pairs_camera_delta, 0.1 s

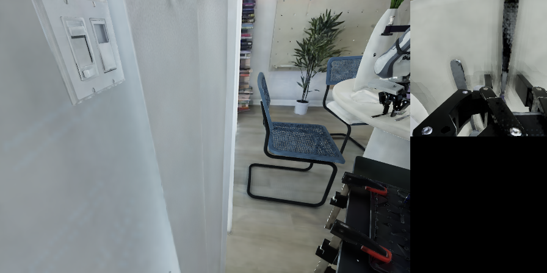R 896 -117 965, 22 81 54, -19 -51 84, 32. Camera 433, -2 -86 -52

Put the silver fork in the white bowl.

position x=-1 y=+7 z=+1 rotation rx=-0.4 ry=-0.2 rz=+0.3 grip=-1
